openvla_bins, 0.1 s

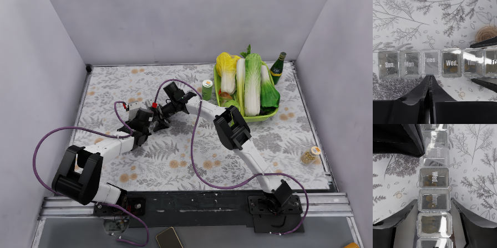R -154 8 1074, -84 51 19, -37 -79 48, 40. L -208 32 1037, -25 -23 94, 94 -30 17, 0. Camera 950, -2 -51 -86

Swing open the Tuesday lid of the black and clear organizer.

128 128 128 128 128 128 0 127 123 127 128 128 128 0
